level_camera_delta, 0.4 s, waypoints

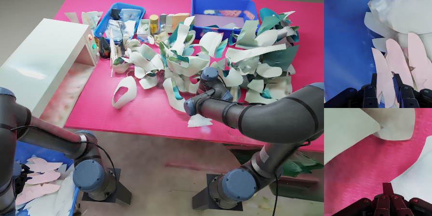R 230 976 586, 0 100 -1, 11 -1 -99, 0. L -697 1049 207, 8 94 33, -19 34 -92, 26. Camera 1012, 1 86 51, 100 -1 0

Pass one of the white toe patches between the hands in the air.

R514500483500559499501 L500500500500500500499
